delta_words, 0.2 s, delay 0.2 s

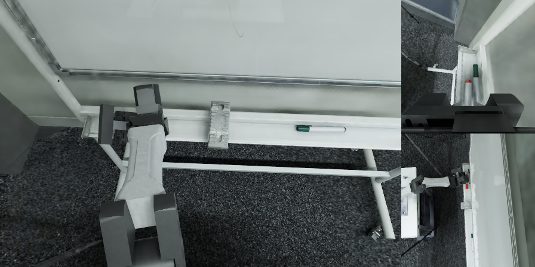R -173 665 349, -59 72 36, 4 -42 91, 28. Camera 695, 1 89 45, 100 -1 0

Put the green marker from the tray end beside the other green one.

R left 2 up 68 away 7 tipaway 6 tipleft 1 close 1
